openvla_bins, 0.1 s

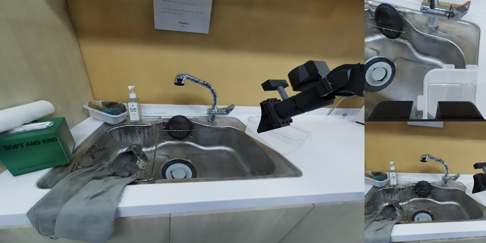R 303 36 444, -31 32 89, 92 -13 37, 4. Camera 311, 5 -90 -43

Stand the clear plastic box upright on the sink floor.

118 126 130 128 129 128 0
